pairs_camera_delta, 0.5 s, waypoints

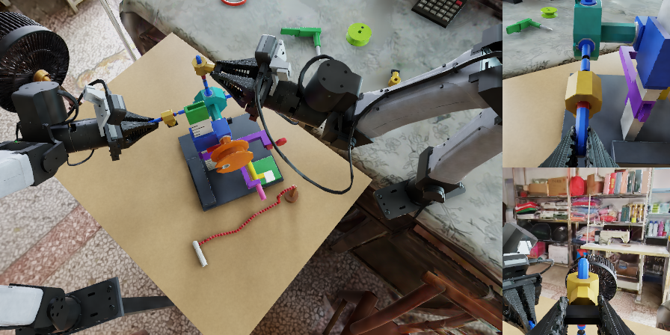R -53 -165 536, -93 -36 -6, 32 -89 33, 21. L -202 -88 636, 89 -22 41, 38 85 -37, 7. Camera 709, -2 -37 -93

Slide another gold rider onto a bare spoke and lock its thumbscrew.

R: position x=+0 y=+4 z=+9 rotation rx=+0.0 ry=-0.2 rz=+0.0 grip=-12 | L: position x=-1 y=+0 z=+0 rotation rx=-0.6 ry=+0.0 rz=+0.5 grip=-3
